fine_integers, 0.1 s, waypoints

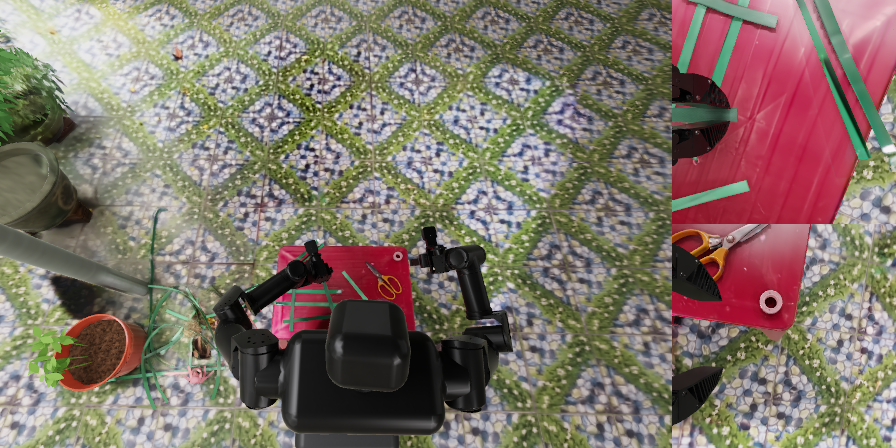R 419 -303 136, 26 4 -96, 17 -99 0, 67. L 354 118 61, 3 -4 -100, 34 -94 5, 13. Camera 28 57 1399, 41 0 -91, 1 -100 0
41932,-30329,13601,-30826,-2615,-4126,6729,35358,11796,6107,30502,5432,276,1261

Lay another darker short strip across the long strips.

41948,-30364,13607,-30801,-2652,-4121,6808,35061,14834,5997,31084,3053,147,0
